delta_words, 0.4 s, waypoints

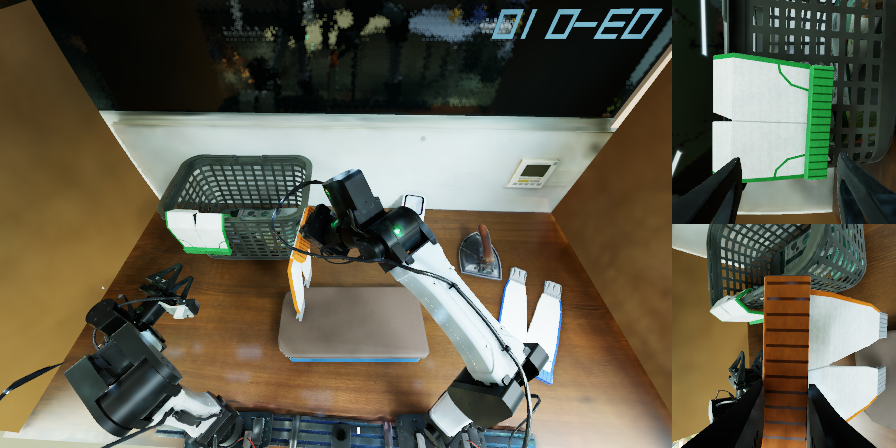R -64 471 375, -61 63 49, 67 74 -11, 27. L -421 663 392, 39 4 92, 2 100 -5, 58. Camera 862, -1 76 65, 100 2 0

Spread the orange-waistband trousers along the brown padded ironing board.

R left 49 up 4 near 40 ccw 6 close 27 L right 4 up 1 near 3 tipaway 1 cw 1 tipleft 1
